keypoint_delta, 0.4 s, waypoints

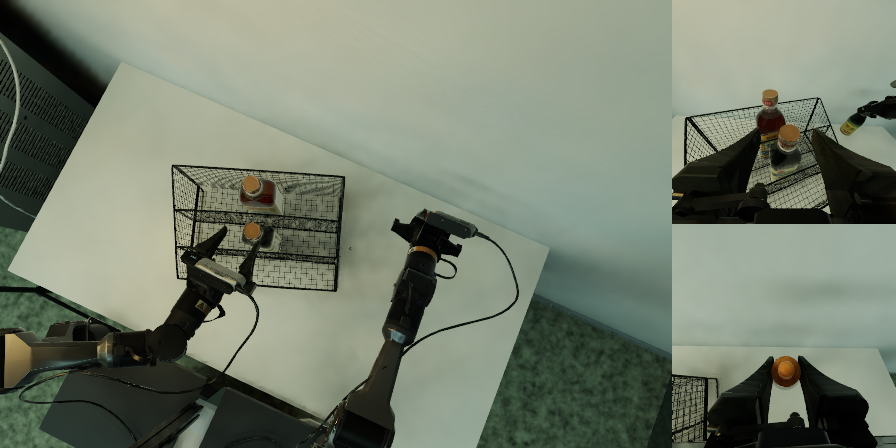R 199 1057 166, 27 70 66, 92 0 -38, 30. L -181 942 106, 42 35 84, 90 -7 -43, 61. Camera 1250, 0 99 14, 100 0 0

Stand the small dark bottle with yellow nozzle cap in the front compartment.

R461439465520500490466500515 L459489496498519495489511498
